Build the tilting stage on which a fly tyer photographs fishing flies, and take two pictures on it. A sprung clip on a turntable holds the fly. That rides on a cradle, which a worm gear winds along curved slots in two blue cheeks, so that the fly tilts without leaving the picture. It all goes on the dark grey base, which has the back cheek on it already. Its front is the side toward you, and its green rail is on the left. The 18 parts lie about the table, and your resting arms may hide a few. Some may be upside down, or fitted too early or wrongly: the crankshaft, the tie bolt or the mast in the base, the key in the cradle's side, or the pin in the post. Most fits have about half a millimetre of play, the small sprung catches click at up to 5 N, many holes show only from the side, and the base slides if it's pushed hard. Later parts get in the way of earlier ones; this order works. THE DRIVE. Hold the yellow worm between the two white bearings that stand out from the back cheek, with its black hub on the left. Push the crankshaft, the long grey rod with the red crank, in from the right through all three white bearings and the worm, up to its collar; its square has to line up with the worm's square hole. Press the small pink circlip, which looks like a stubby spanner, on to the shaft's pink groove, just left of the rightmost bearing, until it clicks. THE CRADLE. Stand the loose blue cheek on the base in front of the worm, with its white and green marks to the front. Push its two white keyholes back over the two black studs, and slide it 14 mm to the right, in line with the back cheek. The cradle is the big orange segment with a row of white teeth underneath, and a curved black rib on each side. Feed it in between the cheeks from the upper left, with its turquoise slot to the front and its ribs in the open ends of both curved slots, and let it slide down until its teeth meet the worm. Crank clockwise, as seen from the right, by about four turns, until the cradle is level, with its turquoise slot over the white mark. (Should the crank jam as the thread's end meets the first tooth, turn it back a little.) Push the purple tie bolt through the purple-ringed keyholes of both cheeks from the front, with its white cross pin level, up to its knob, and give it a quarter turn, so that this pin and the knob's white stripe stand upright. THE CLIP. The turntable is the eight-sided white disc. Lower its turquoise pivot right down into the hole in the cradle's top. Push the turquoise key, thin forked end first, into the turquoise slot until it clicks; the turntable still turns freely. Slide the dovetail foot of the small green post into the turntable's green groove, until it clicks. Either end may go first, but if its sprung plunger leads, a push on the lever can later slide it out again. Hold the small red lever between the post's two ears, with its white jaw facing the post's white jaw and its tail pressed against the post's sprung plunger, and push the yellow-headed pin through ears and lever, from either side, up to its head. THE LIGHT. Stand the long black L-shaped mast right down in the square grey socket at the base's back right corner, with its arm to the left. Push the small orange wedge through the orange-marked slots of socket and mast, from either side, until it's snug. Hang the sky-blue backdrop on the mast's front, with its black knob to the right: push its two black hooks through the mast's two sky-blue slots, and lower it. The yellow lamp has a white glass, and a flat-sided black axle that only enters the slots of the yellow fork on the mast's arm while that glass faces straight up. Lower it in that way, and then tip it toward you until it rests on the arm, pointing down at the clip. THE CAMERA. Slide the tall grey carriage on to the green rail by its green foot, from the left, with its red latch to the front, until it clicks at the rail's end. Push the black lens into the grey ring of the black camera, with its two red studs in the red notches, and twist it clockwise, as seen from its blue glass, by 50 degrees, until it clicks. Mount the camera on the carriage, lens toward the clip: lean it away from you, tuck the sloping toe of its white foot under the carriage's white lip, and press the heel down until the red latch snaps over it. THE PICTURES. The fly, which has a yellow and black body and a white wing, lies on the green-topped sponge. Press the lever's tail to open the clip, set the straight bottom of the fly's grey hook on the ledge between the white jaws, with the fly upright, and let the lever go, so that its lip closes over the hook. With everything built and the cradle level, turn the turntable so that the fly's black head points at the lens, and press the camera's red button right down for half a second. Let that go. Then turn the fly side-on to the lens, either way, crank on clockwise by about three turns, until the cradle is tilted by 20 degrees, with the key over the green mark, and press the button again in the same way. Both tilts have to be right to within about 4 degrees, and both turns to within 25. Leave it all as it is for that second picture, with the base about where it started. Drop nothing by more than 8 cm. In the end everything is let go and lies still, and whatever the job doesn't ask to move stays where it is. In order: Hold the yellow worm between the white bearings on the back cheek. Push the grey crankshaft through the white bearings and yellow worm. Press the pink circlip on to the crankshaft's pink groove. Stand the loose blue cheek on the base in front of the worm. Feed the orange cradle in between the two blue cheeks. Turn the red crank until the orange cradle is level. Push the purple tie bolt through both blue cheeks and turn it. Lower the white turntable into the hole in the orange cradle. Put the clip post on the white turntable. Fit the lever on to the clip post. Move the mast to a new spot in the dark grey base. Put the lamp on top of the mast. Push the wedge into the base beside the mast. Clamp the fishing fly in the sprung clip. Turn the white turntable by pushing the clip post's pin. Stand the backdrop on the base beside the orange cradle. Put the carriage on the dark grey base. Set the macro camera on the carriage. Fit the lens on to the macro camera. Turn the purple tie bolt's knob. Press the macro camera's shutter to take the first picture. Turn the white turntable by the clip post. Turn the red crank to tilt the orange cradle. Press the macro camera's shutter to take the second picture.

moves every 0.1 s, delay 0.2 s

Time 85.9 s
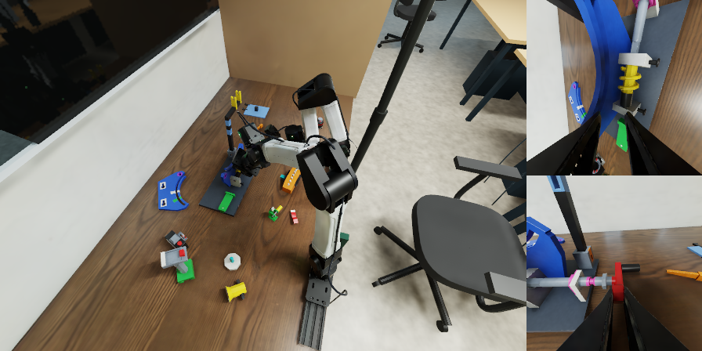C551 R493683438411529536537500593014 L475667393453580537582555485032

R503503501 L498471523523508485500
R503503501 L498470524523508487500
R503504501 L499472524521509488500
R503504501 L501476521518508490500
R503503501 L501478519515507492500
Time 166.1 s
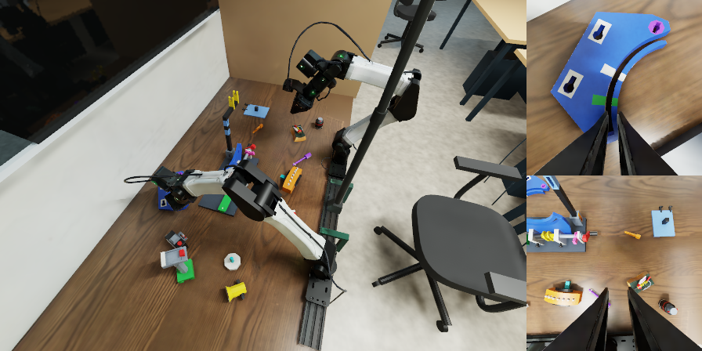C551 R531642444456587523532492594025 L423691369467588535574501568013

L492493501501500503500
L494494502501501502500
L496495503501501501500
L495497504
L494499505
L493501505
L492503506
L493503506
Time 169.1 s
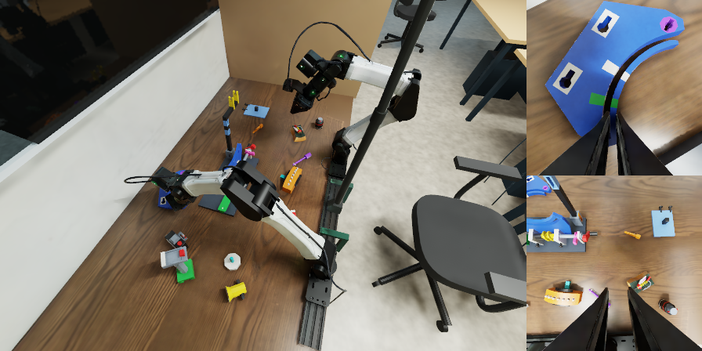C551 R531642444456587523532492594025 L420691371466587536574501568009

L504495499
L505490499499501498492
L504479498
L501468499500500500492
L497464499
L494459499501499504492
L492461500502499505492
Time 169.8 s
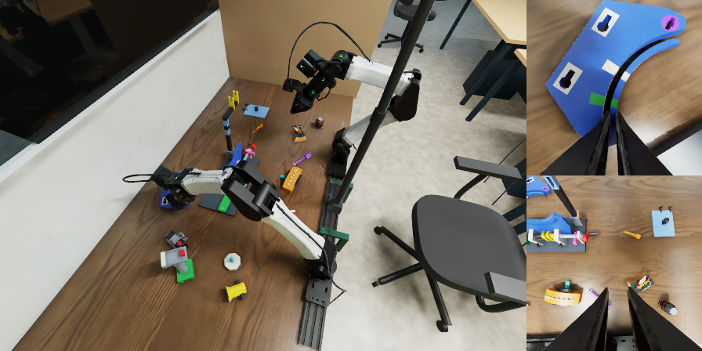C551 R531642444456587523532492594025 L422690370470589535574499567009

L490463501502499507492
L489463501502499507492
L490464501502499507492
L489464501502499507492
L489464501502499507492
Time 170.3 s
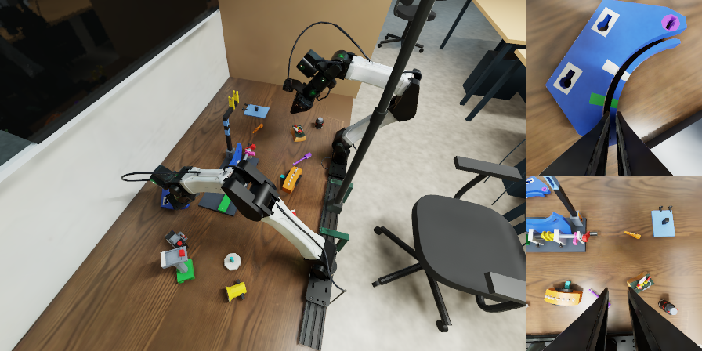C551 R531642444456587523532492594025 L423689370472590534574498567009

L489466501502499507492
L488467501503499508492
L489470501503499508492
L491476501502499506492
L493487500501499504492
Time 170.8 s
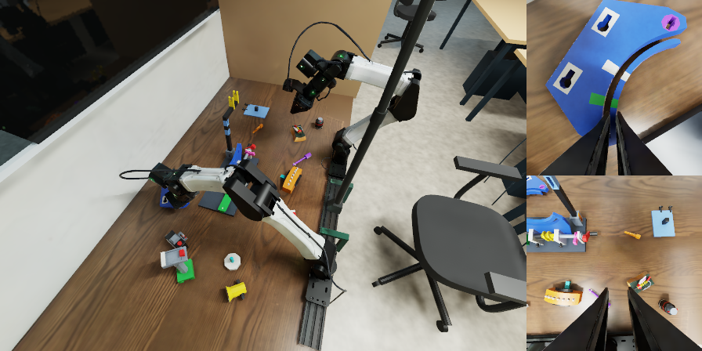C551 R531642444456587523532492594025 L422684370470589535574499567009

L497499499
L500505498
L500506498
L501506498
L502506499
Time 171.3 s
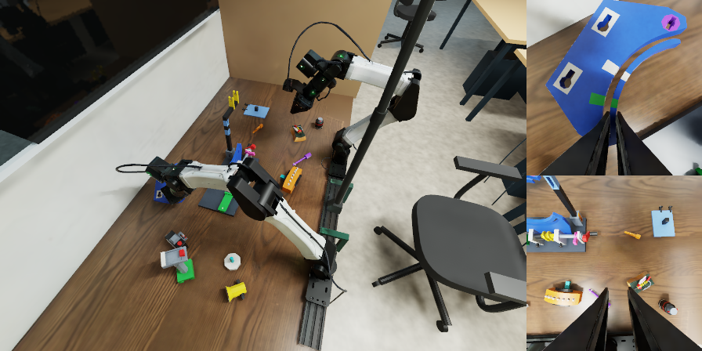C551 R531642444456587523532492594025 L420679371466587536574501567009

L502506500
L502506499
L502506499
L502506499
L502506499
R491498491498500502500 L511497501501499497492
R481496482496501503500 L520488502503497496492
R473494474494503506500 L525476503506494495492
R470493472492505507500 L526460507510492496492
R471493472491507507500 L526453511512491496492
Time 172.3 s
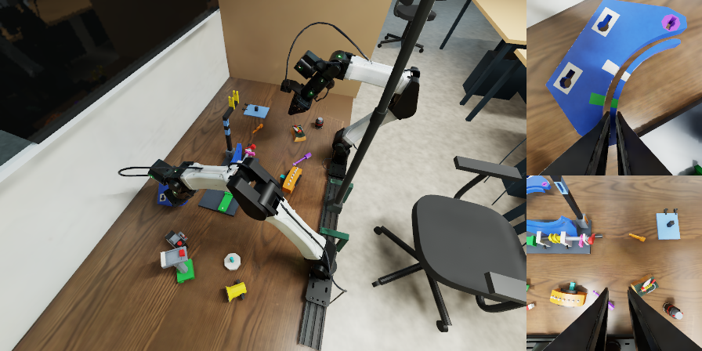C551 R525640439453586519530496595025 L425682369469589534571498570009

R481495482493507505500 L519464510510494496492
R481495481492507504500 L521471509510494494492
R477492478491507505500 L525477507510493492492
R470491472489506507500 L530474507511491490492
R480494480491506505500 L523474508509494493492
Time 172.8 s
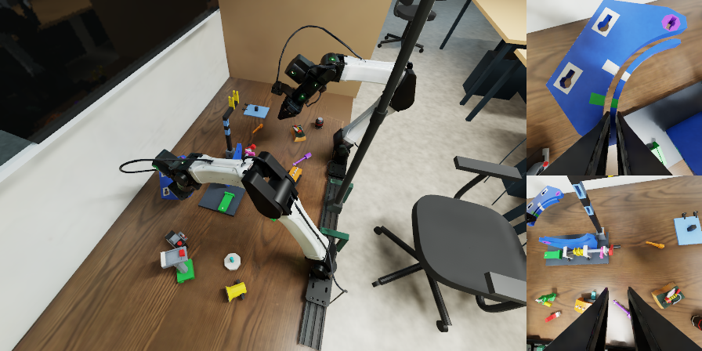C551 R514638429446584512533508594025 L432670370469586540562487577009

R481494480491506504500 L522470508510494493492
R477491476490505504500 L524471507510493492492
R471490471488504505500 L529471507510492491492
R480494479491504503500 L523476508509494493492
R481493477490503503500 L523475508509494493492
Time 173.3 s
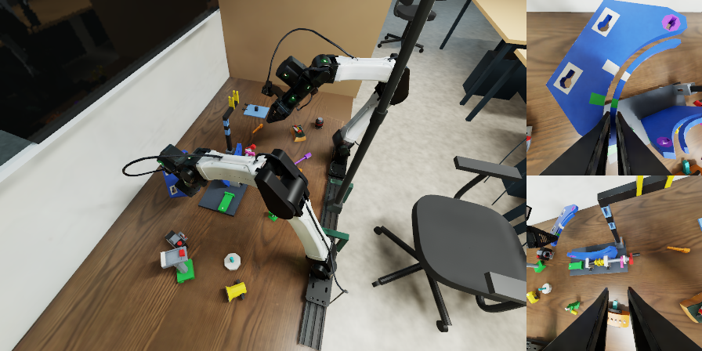C551 R503634419440580504536523591025 L440661371472585545551474582009

R477490472488503504500 L525475506509493491492
R471488467486502504500 L529473505509492489492
R481493475489502502500 L523476506508494492492
R481493474489501501500 L523475507509494492492
R478490470487501502500 L525476506509494491492
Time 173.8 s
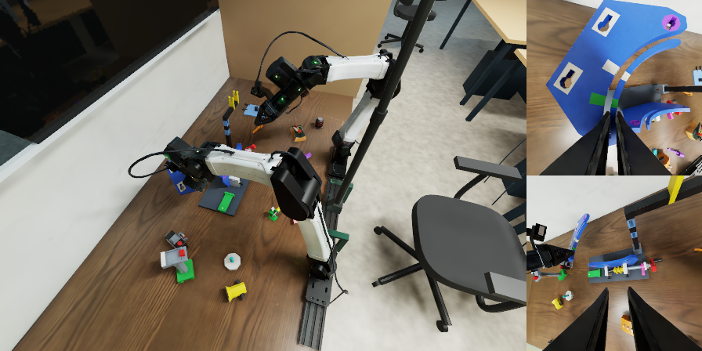C551 R493630410436577496538536585025 L447652372474583549539463584009

R472488465485500503500 L529474506509493489492
R481494473488500501500 L523478506508495491492
R481495472488500499500 L524476506508495491492
R478492469487500500500 L526476505508494490492
R473490464485499501500 L530473506509493489492
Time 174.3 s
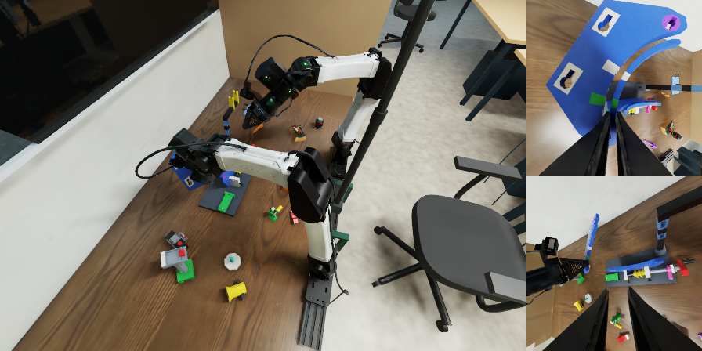C551 R483626400433573487538548579025 L454645372477581554527452584009

R482495472488499499500 L524477506508495491492
R483499474488499498500 L523478505507495491492
R483500475489499499500 L522482504505496491492
R482501475489498499500 L521482505505496492492
R486503477490498498500 L519479506506497494492
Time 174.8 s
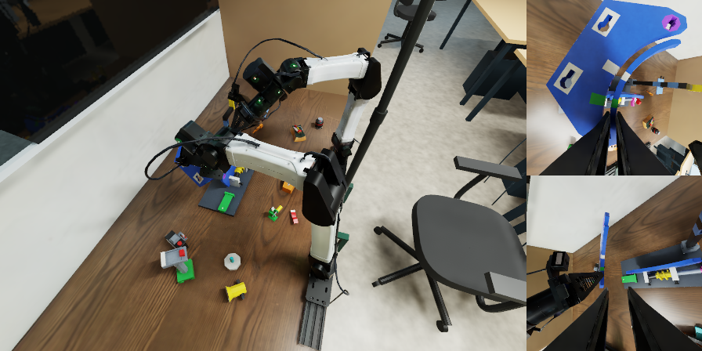C551 R473623391432569477537560571025 L462638373481580557513444582009

R489502480492498498500 L516480505506498495492
R491503483493498499500 L515482504505499496492
R492504485494498499500 L513484504504500497492
R494506488495498499500 L512484505504500498492
R494506488496498498500 L512484505504500498492
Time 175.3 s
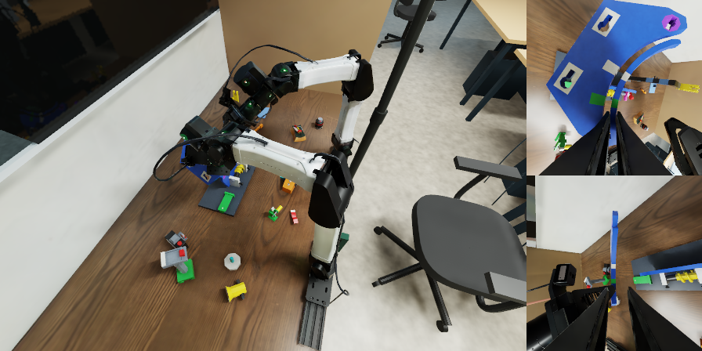C551 R467624386432567470537567564025 L466634373483579559504441580009

R494506489496498499500 L512483505503500498492
R494507489496498499500 L512484504503501498492
R497506490497498499500 L508484504503501500492
R499507492498498498500 L505484504504502501492
R500506493499498498500 L505484504504502502492
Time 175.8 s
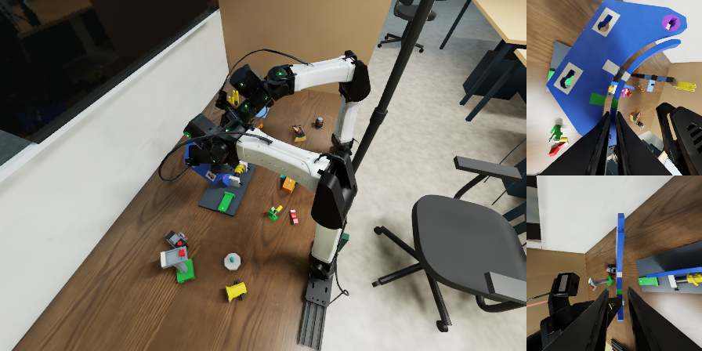C551 R465624384431565467537570562025 L469633373485579559500440580009

R500506493499498498500 L504485504503502502492
R500505494 L504486504503502502492
R501504494 L504487504503502502492
R501503494 L503488504502502502492
R501501496 L502491503
